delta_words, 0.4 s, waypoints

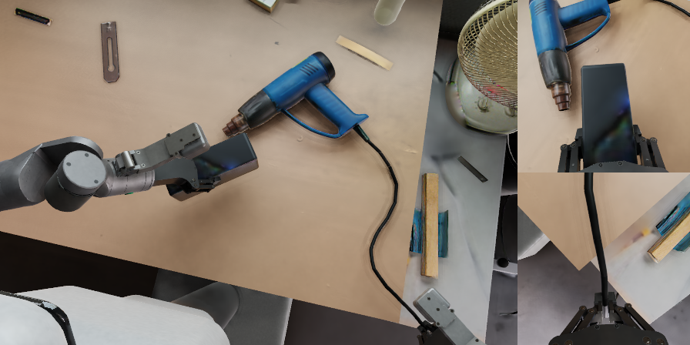R 286 837 -140, -19 96 21, 77 1 63, 7. L -131 715 165, 60 76 25, 40 0 -92, 57. Camera 857, -5 98 21, 100 5 0

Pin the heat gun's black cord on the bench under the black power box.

R left 38 up 12 away 47 tipnear 9 ccw 8 tipright 4 close 7 L right 43 down 17 near 62 cw 6 close 41
